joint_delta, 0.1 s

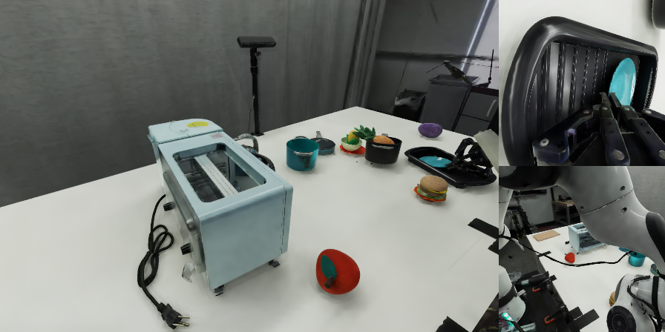R joints -44 38 0 -118 117 155 -55, 469 -414 30, 66 -12 -74, 73 -13 67, 4. Camera 272 546 458, 71 -49 -50, -57 -82 -2

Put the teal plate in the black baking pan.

R500501500501503500498512
